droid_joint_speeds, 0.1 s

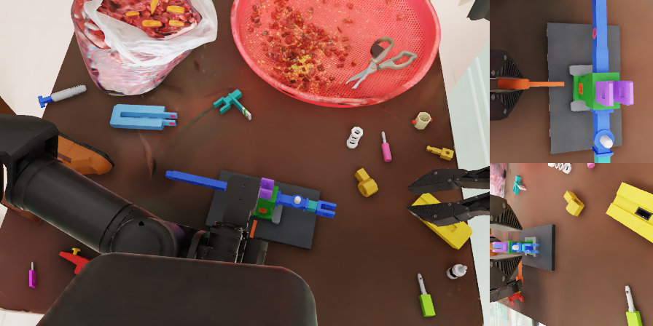R joints -57 -99 70 -113 134 -7 -58, 351 -312 179, 10 69 -71, -99 14 0, 32. L joints -77 28 -109 -135 135 -15 86, 264 -30 60, 24 -6 -97, -18 -98 2, 13. Camera 73 -45 819, 45 4 -89, 9 -100 0

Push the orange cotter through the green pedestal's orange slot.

[0.00, 0.00, 0.00, 0.00, 0.00, 0.00, 0.00, 0.69, 0.01, -0.10, -0.03, 0.09, -0.07, -0.09, 0.02, 1.00]
